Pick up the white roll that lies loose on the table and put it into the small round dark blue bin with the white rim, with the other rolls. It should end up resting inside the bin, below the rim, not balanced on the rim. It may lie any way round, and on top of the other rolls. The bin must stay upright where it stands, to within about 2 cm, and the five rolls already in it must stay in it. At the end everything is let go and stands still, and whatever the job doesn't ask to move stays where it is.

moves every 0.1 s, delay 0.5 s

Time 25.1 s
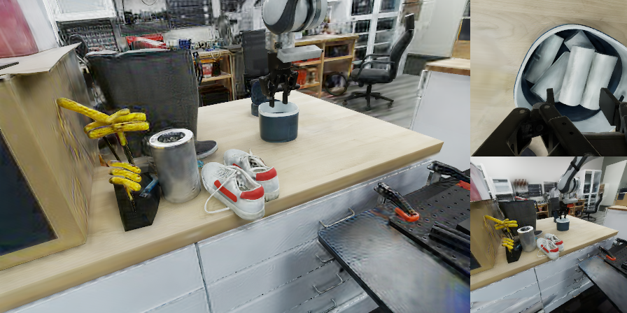C529 R531564462500600502412501452060e593445374

R497498496
R497498496
R497498496
R497498497
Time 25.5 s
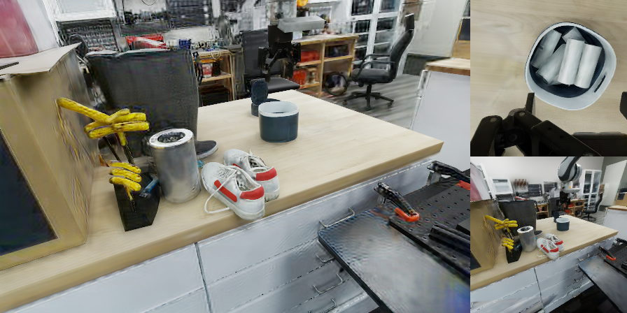C529 R531551462500600502412501452087e596441369

R496498498
R497498499
R497499499
hold
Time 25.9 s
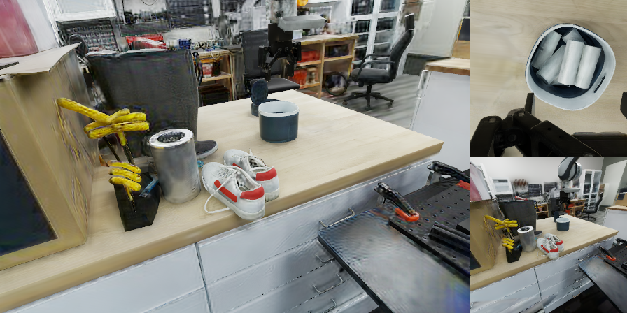C529 R532551461501600502412501452088e597441369

hold
hold
hold
hold
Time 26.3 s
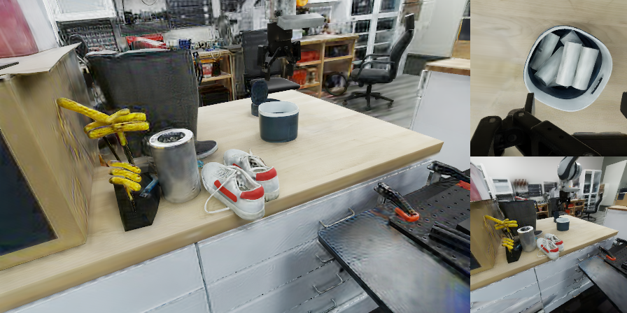C529 R531550461501600501412501452088e596441369

hold
hold
hold
hold
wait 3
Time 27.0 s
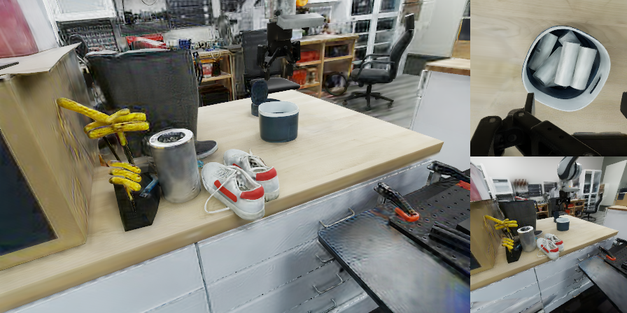C529 R531550461500600500412500452088e596441369

hold
hold
hold
hold
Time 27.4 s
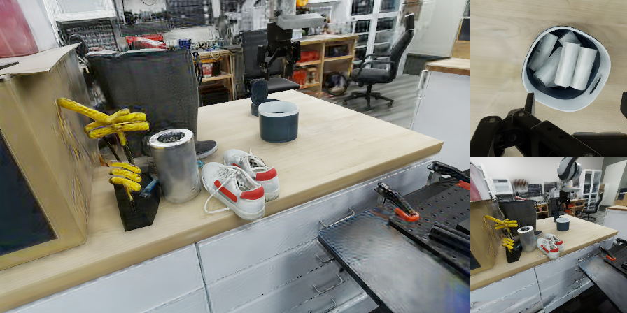C529 R531550460500600500412500452088e596441369

hold
hold
hold
hold
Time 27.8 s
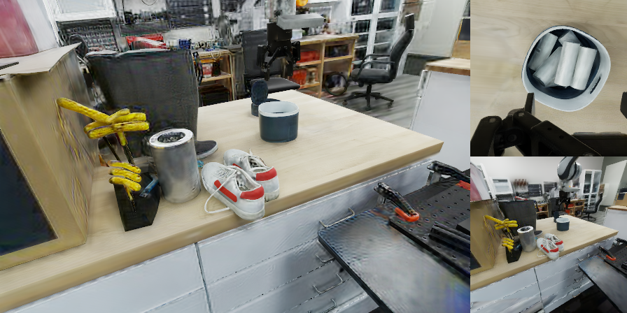C529 R531550461500600500412500452088e596441369

done
